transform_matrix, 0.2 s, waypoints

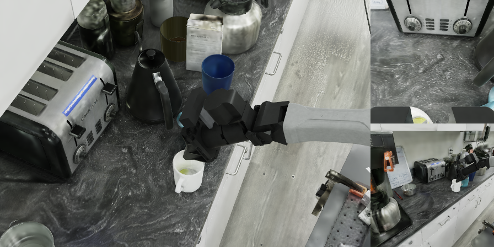R 508 118 84, 76 21 -62, 22 -97 -5, 10. Camera 194 686 1072, 30 -52 -80, -86 -51 1
matrix: 0.617 0.221 0.755 0.508 0.097 -0.974 0.205 0.118 0.781 -0.053 -0.622 0.084; gripper: 0.010

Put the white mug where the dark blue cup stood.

matrix: 0.576 0.230 0.784 0.513 0.088 -0.971 0.220 0.121 0.813 -0.058 -0.580 0.107; gripper: 0.000
